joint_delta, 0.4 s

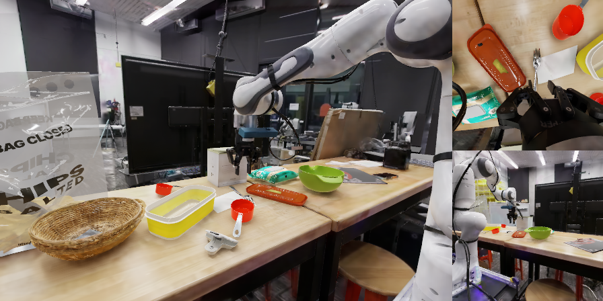R joints 10 4 -3 -114 1 119 19, 569 67 103, 1 0 -100, 23 97 0, 47. Camera -25 579 323, 80 -58 -18, -58 -81 3

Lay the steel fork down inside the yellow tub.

R501519501467504551498485
